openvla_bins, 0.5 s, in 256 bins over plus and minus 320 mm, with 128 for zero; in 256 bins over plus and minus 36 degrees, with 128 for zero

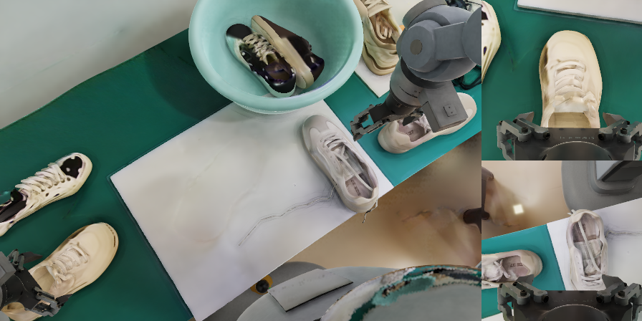R 268 -55 845, 1 33 94, -95 30 -9, 101. L -379 237 896, 22 8 97, 68 70 -21, 102. Camera 952, 0 -30 -95

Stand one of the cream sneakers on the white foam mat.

128 128 128 128 128 128 251 128 129 128 126 129 130 94
